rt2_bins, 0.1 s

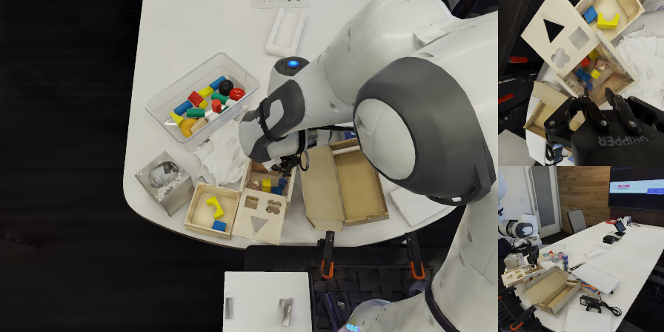R 416 203 167, -11 1 -99, 82 56 -8, 41. Camera -10 293 1008, 45 -2 -89, -1 -100 1

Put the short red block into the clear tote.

0 121 132 127 130 142 128 139
